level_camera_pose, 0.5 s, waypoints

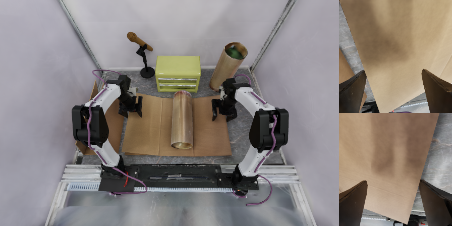R 270 788 401, -10 99 6, 99 11 -5, 77. L -233 772 425, 15 99 6, 99 -15 -3, 79. Camera 853, -3 87 49, 100 3 0
R567697350490599506599511495077 L442693356515599506599485497079

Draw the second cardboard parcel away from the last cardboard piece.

R568689350484598510599517496077 L440689356516598508599484496080
